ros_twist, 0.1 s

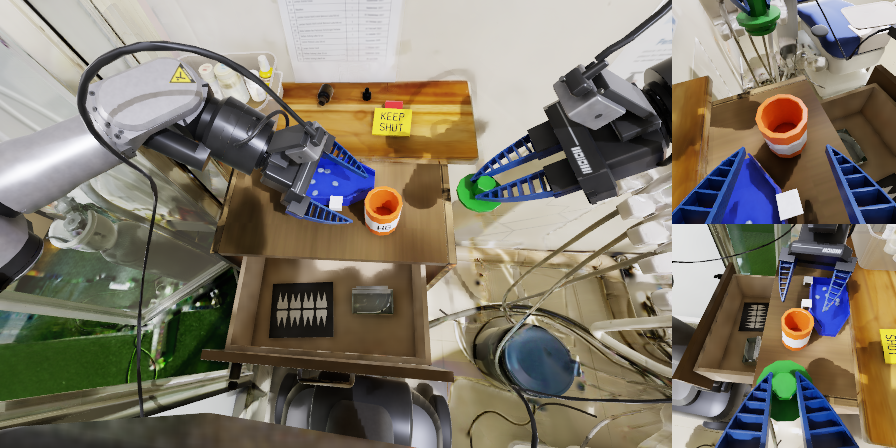R 345 -154 109, -12 76 -64, 99 16 0, 22. L 361 26 39, -17 -83 -53, -97 24 -7, 79. Camera 135 -10 444, 39 13 -91, 10 -99 -9

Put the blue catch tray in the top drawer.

right_twist: {linear: {x: 0.000, y: 0.000, z: 0.000}, angular: {x: 0.00, y: 0.00, z: 0.00}}
right_gripper: {position: 0.000}
left_twist: {linear: {x: 0.029, y: 0.034, z: 0.036}, angular: {x: 0.31, y: -0.42, z: -0.42}}
left_gripper: {position: 0.080}
